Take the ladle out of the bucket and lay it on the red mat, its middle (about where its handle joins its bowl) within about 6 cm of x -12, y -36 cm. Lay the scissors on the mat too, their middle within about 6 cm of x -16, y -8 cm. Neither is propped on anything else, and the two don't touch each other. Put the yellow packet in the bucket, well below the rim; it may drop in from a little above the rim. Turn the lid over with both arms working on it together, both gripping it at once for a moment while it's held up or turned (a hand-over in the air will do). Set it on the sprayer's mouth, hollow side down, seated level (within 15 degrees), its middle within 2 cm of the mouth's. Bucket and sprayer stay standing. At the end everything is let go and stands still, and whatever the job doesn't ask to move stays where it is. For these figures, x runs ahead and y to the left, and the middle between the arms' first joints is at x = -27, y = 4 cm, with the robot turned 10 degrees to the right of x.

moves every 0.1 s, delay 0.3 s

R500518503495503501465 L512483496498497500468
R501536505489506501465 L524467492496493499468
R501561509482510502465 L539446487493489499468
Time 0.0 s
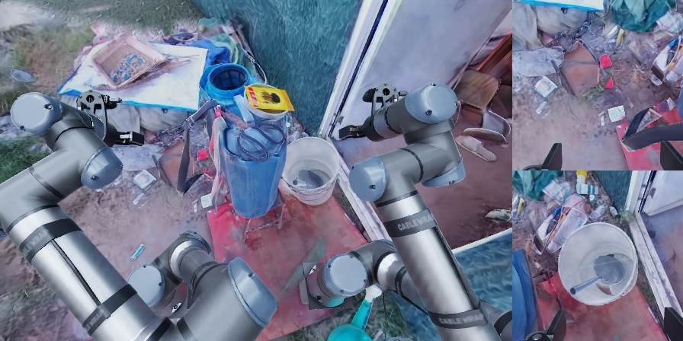C557 R582650374497587548600501504088 L403652366499587549600499504087

R501579511477513503490 L550430483491485498490
R502591513473515503480 L558420480490483498481
R502598513471516504500 L562414478490482498495
R501601514470517504500 L569415477489481498500
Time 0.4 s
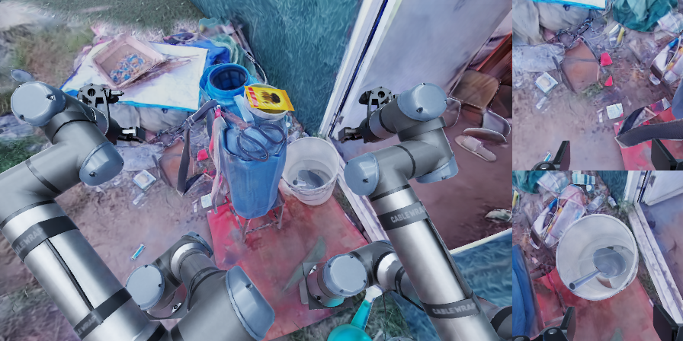C557 R582660376498592540600502499057 L409643364497589545599499510061

R500603514470517504500 L573418477489480498500
R496602516470517504500 L581427477488480498500
R492602518470517503500 L587436477488480498500
R486599520470516503500 L593451477489480498500
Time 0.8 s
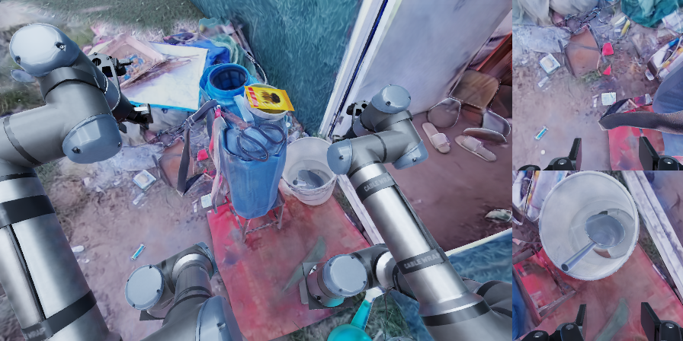C557 R582683380499599517599503485053 L425623359492593536597498525055

R481597521471516503500 L598463478489481499500
R475592524472515503500 L601478479489481499500
R470589525473515503500 L603489480490482499500
R465585527474515503500 L605498481490483499500
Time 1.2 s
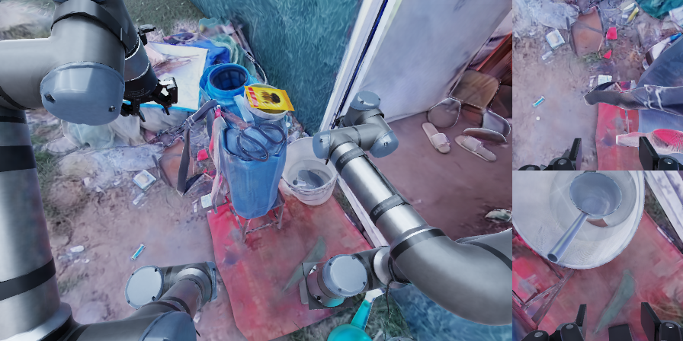C557 R580704383498600495596501472053 L443609355490596526592499539055

R460582529475514503500 L605504481490483499500
R456580530476514503500 L606508481490484499500
R453579531476513503500 L606511481490484499500
R454573529478513503500 L602511482491485499500
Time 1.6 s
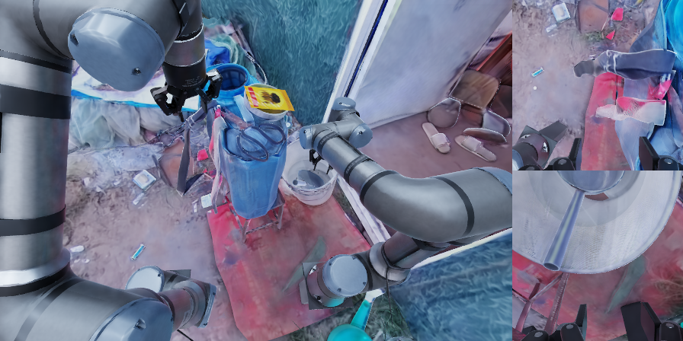C557 R572728390493595470591494460053 L471605350488598515584502554055

R456569528479512502500 L597511483491485499500
R468550520485509502500 L572509487494489499500
R478534513490506501500 L548506491496492499500
R488519507494503501500 L527504494498496500500
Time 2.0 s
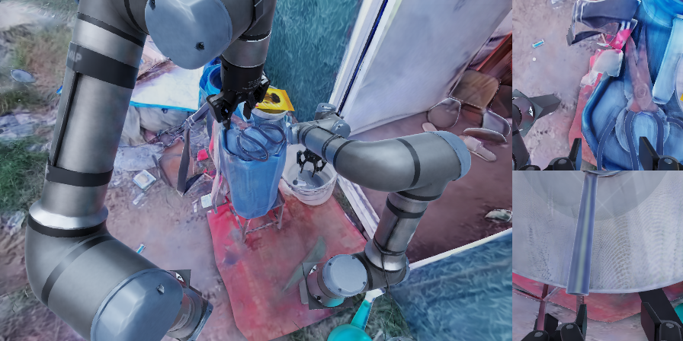C557 R561746398486588454587488452053 L496608347488599505576506564055

R494510504497501500500 L514502497
R497505502 L507501498
R498502501 L503501499
hold
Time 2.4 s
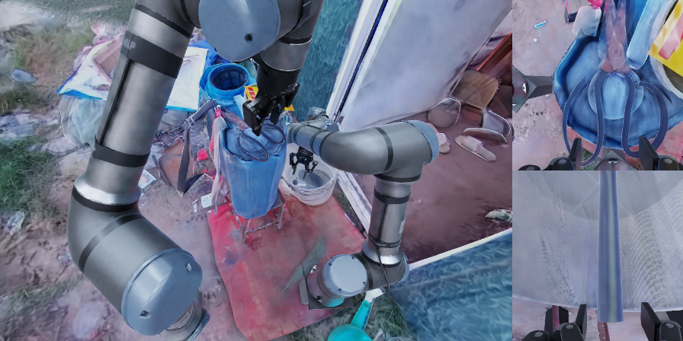C557 R556754401483583448585485449053 L507609345488599502572508569055

hold
hold
hold
hold
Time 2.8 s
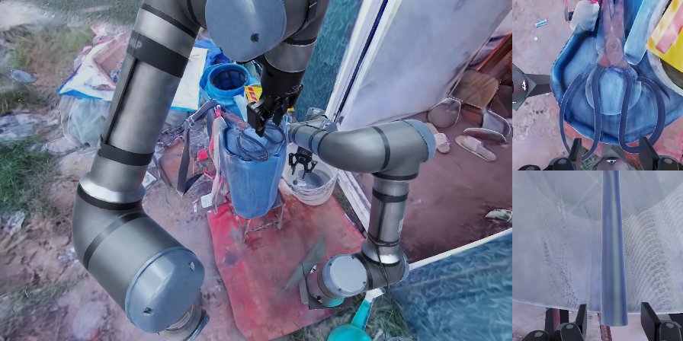C557 R556755401483583447585484449053 L508609344488599501572508569055

R506516501 L499510502499502500500
R511533503 L498521503498504500500
R515549504500501501500 L498527504498505500500
R519560505 L497530503498505500500
R519561505 L497530502498504500500
R518560506 L497528501499503500500
R517556506 L497526501
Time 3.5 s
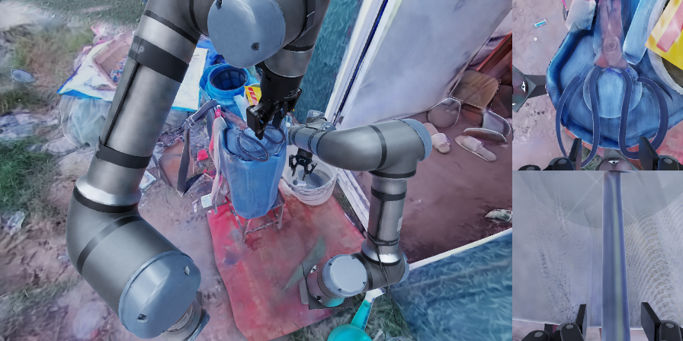C557 R558763402483583447584484449053 L508614345488599500574509567055

R516553506 L497525500
R512539505 L497518500
R508526504 L498512500
R505515502500500500460 L499507500500500500460
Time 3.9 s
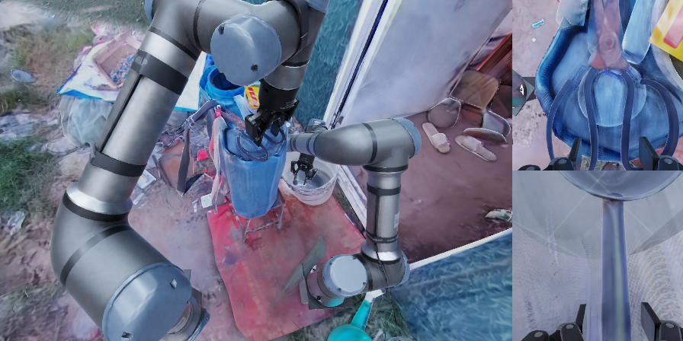C557 R562777403482583447584485448053 L507621345488599499576510565055

R503508501500500500460 L499503500500500500460
R502504501500500500460 L500501500500500500460
R502502501 L500500500
R501501500500500500464 L500500500500500500460
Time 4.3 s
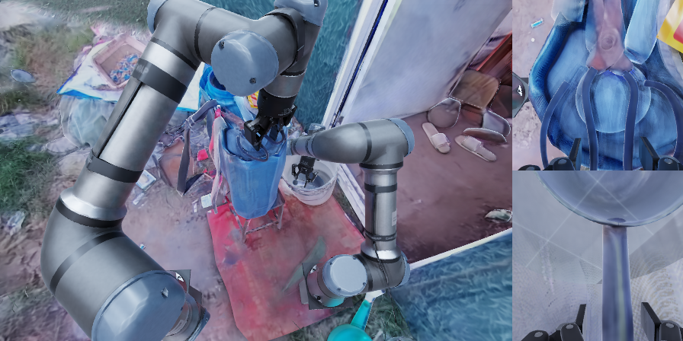C557 R563783404482583447584485448052 L507624345488599499576510564055

R501501500500500500474 L500500501500500500460
R501501500500500500474 L500500501500500500460
R501500500500500500474 L500500501500500500460
hold
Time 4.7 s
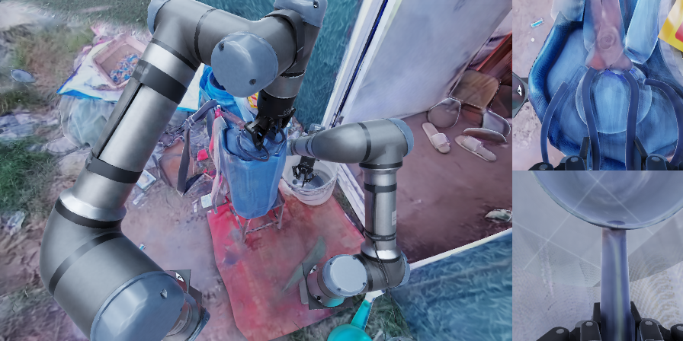C557 R564783404482583446584485448027 L506624345488599499576510564041

R498480496 L503493495
R496461492500500502490 L506486489
R492440487499499503490 L506469485
R489425484499499504490 L506453483
R487417482499499504490 L504448470500501499490
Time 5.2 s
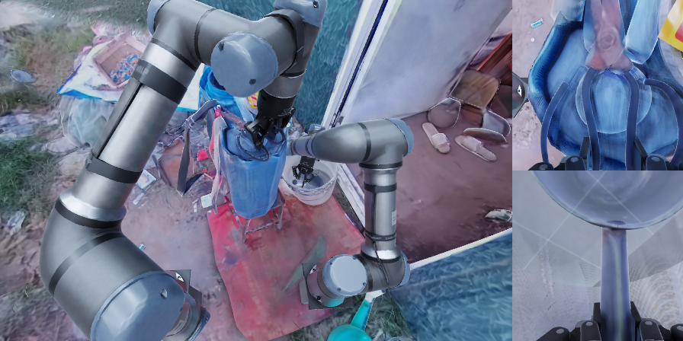C557 R564782404482582446584485448027 L507624345488599499576510564041

R487413480499499504490 L503447458501501498490
R488411479500498505490 L500461434502503497490
R489410478501497506490 L498476414503504496490
R497409474505491511490 L496492398503505495490
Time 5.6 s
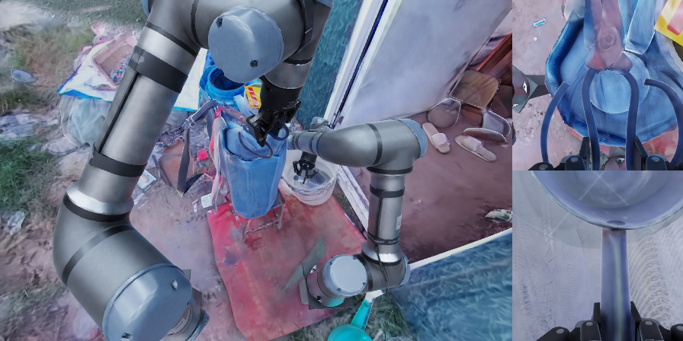C557 R561764400480581446585487449027 L508613340488599499576510564041

R503409471509486516490 L494504387504506495490
R514417471514479521490 L494527390504507494490
R523426472519474525490 L495546395504507494490
R530439476522470528490 L496571413504507493490
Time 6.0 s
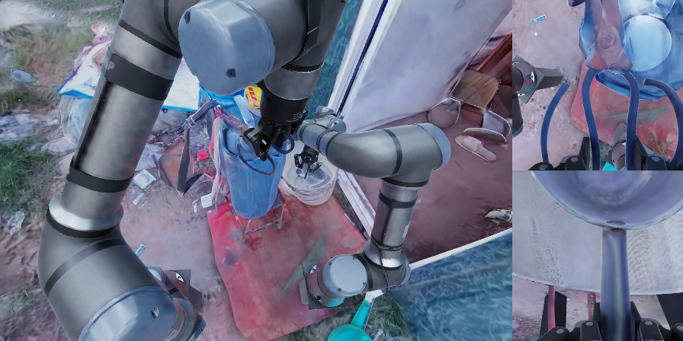C557 R559743395477581446588494453027 L508608319491600502578506562041

R535449480524468529490 L498591430504507493490
R538460483525467529490 L500607452504507494490
R540469484525466529490 L501617469504506494490
R543479483525464527490 L502623482504506495490
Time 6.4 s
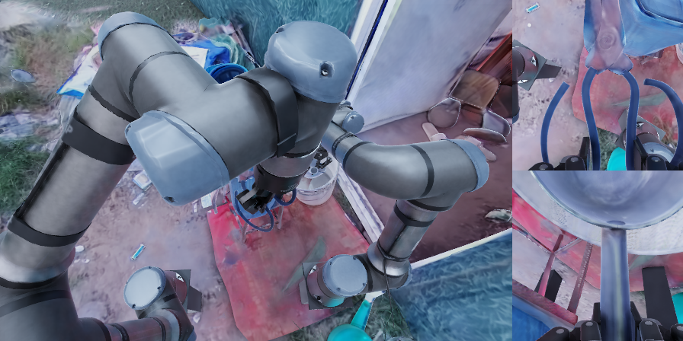C557 R565726389470583453595519474027 L507620295497600506582499557041

R545487482525463526490 L503626490504505495490
R547495480526462524490 L503627495504505495490
R548502479526461522490 L503627497504506495490
R549509477526460520490 L503627497503506495490
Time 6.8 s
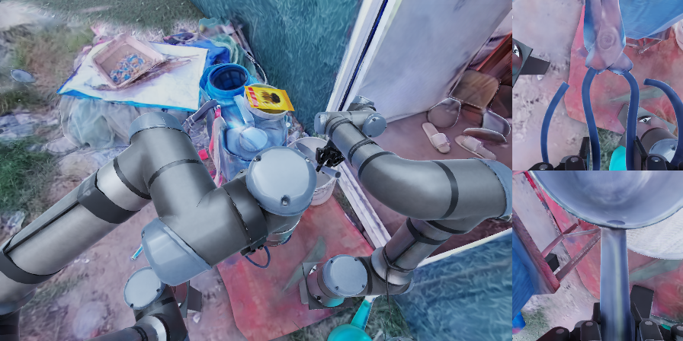C557 R575719386463584461590544508027 L508648288502600509585494553041

R549514476527459518490 L503627498503506495490
R549518474527458515490 L503627498503505496490
R548521472527457513490 L503627497503505496490
R546523472528457511490 L503627497503505495490
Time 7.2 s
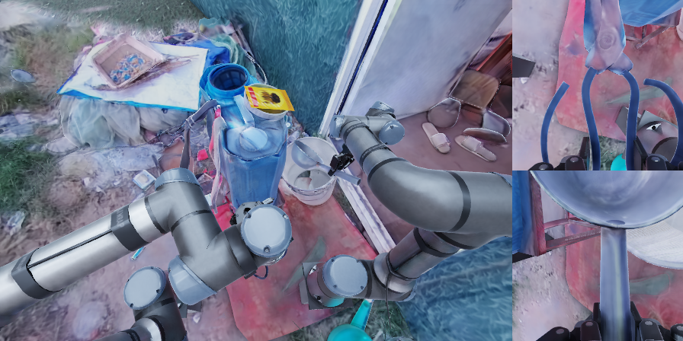C557 R585720382459584465574553541027 L509675288506599512586489549041

R543524472528457510490 L503627497504505495490
R538526474528457510490 L503626498504505495490
R533528475528457509490 L503626498504505496490
R525535475528457509490 L503625499503505496490
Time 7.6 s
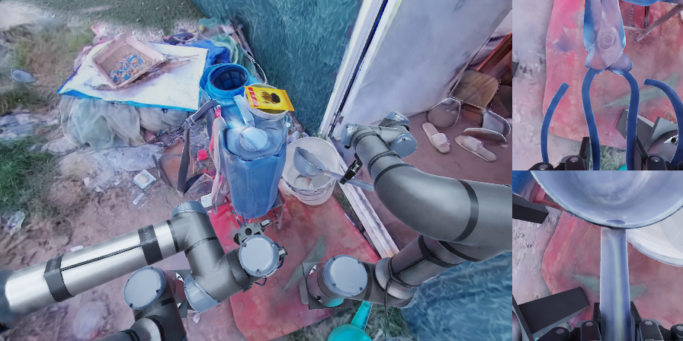C557 R598726375461587471543545578027 L511709288511598514588484545041

R519541474528457509490 L504625500503505497490
R511556470526460508490 L505623501502504497490
R504568467525463507490 L505622502502504497490
R499583464520471505490 L506619503502503498490
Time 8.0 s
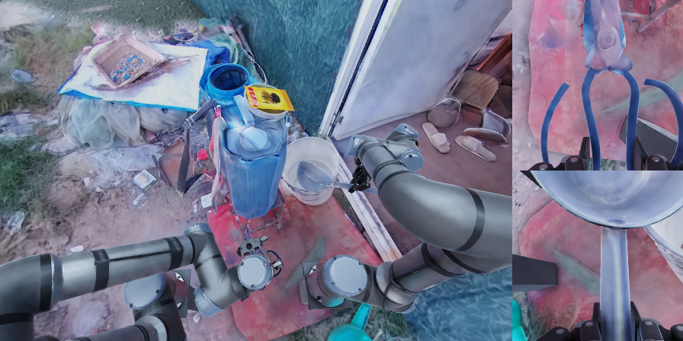C557 R606733369462590478509527596027 L513740288515597517589480540041

R494594462516477503490 L507617504501502498490
R492602461510486501490 L509615506
R491607461506492500490 L510615508
R490611461503497499490 L512615510
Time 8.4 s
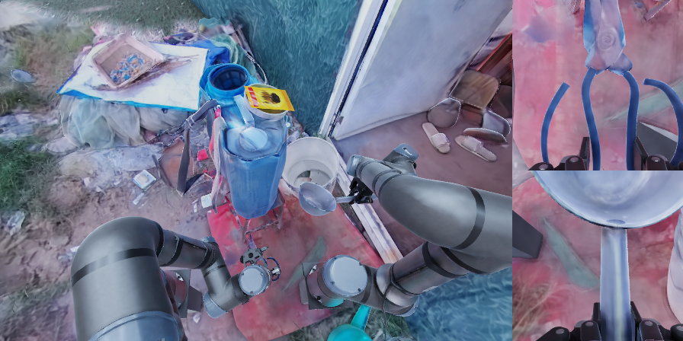C557 R607751362463592485479507598027 L515769289517597518590477537041

R491612461501500498490 L513615511
R490613460500502498490 L513616511
R490614460499503498490 L514616512
R490608462499503498490 L513609511
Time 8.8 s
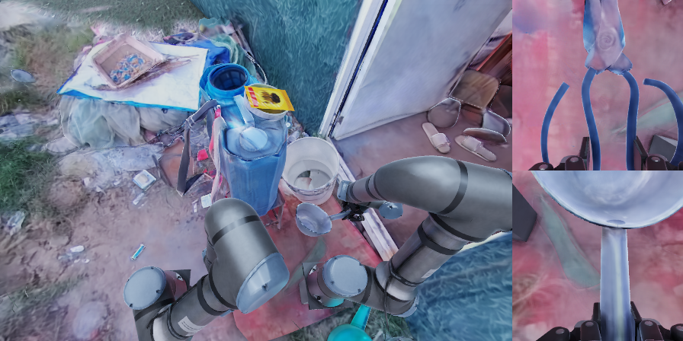C557 R606777353464592487473502596027 L518797291518597518590476537041

R491603464499503498490 L513603510
R493576472 L509576507
R495550481 L506551505
R497528489 L503529503
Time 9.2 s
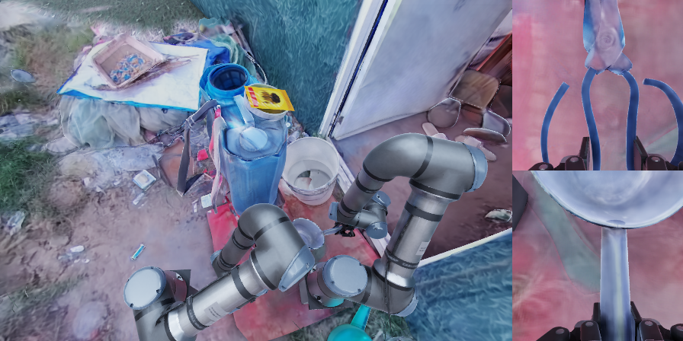C557 R604804344465593488475503597027 L521823294518597518590476537041

R498513495 L502514501
R499506498 L501507501
R499502499 L501503500
hold
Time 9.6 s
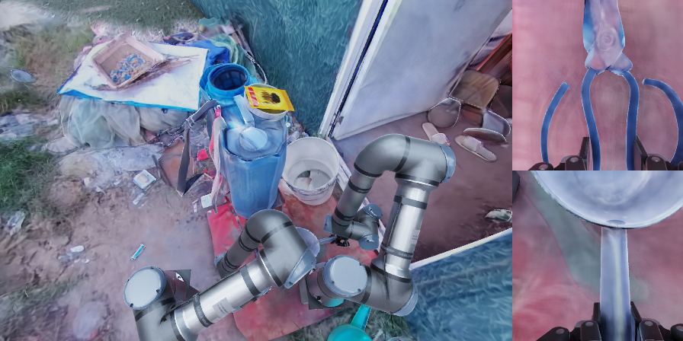C557 R603816340466593488476504597027 L522835295518597518590476537041

hold
hold
hold
hold
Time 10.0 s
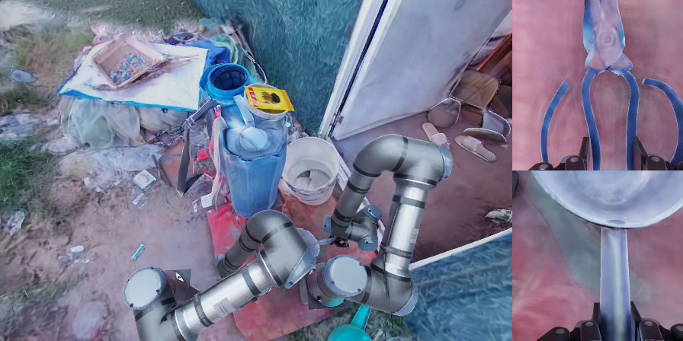C557 R602817340466593488477504597027 L523836295518597518590476537041

R500505500 L500505500501501500490
R500511500 L500511500
R500517500 L500517500
R500522500 L500521500
R500524500 L500522500
R500525500 L500523500
R500519500 L500518500
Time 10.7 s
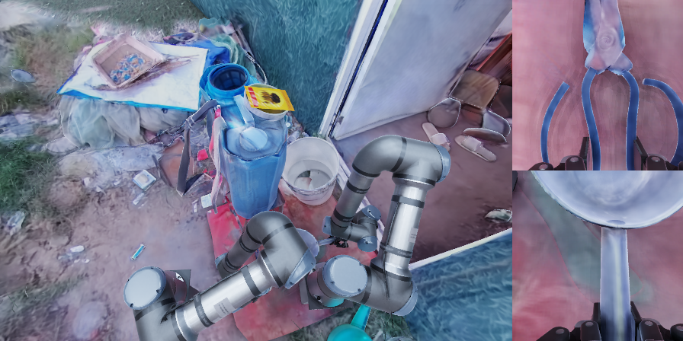C557 R602819339466593488477504597027 L523838295518597518590476536041

R500513500 L499512500
R500508501500500500532 L499507500500501500514
R500505501500500500532 L499504500500501500514
R500503501500500500532 L500502500500501500514
